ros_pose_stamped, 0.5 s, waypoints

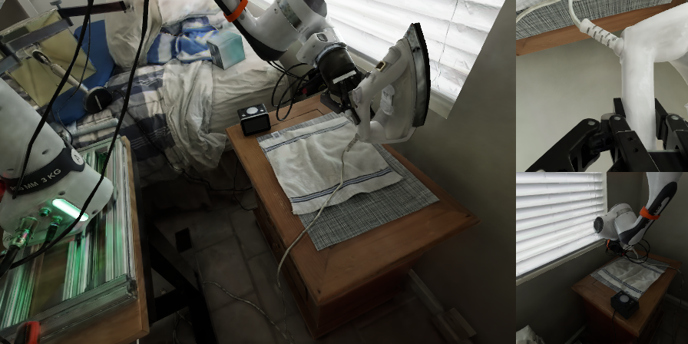R 644 -152 464, -8 -88 -46, 96 -19 20, 29. Camera 276 -504 832, 18 65 -73, 90 -42 -15
pose: {position: {x: 0.6441, y: -0.1516, z: 0.4643}, orientation: {x: 0.691, y: 0.502, z: -0.342, w: 0.391}}
gripper: {position: 0.0286}

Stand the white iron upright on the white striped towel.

pose: {position: {x: 0.6506, y: -0.1424, z: 0.4898}, orientation: {x: 0.713, y: 0.463, z: -0.301, w: 0.433}}
gripper: {position: 0.0003}
